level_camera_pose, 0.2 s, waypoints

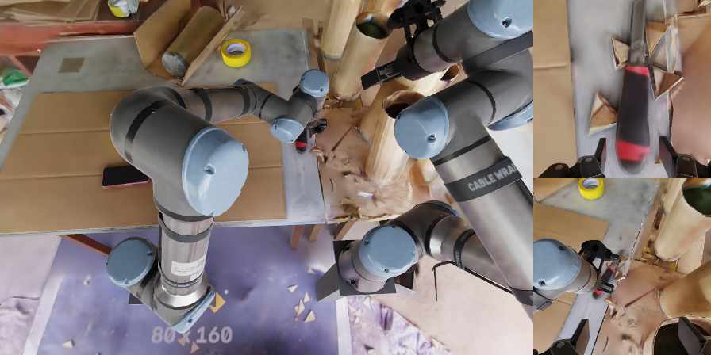R 258 520 520, -19 87 46, 93 0 38, 87. L 114 869 613, 0 98 18, 100 0 -3, 56. Camera 928, -1 89 45, 100 1 0
R564630380481587546593500538087 L529717403500598518600500497056

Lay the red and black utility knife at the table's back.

R564630380481587546592500538088 L529718401501598518600500496056
